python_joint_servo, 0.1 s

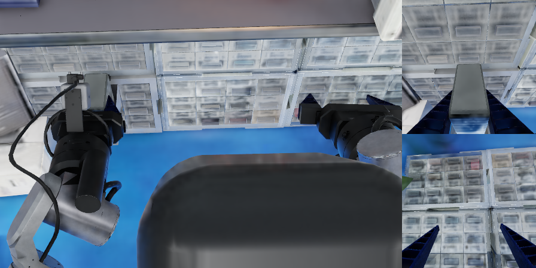R joints -86 -80 98 -130 170 -65 21, 508 -252 240, 83 -6 -56, 7 100 0, 103. L joints -17 24 -17 -116 -15 52 50, 548 194 211, 96 0 -27, 0 -100 0, 45. Camera -24 21 944, 55 -2 -83, -4 -100 0
right.servo_j([-1.506, -1.400, 1.707, -2.264, 2.973, -1.129, 0.371])
right.gripper.move(0.103)
left.servo_j([-0.301, 0.425, -0.295, -2.021, -0.260, 0.915, 0.868])
left.gripper.move(0.045)

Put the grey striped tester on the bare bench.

left.servo_j([-0.349, 0.450, -0.276, -2.097, -0.208, 1.007, 0.898])
left.gripper.move(0.034)
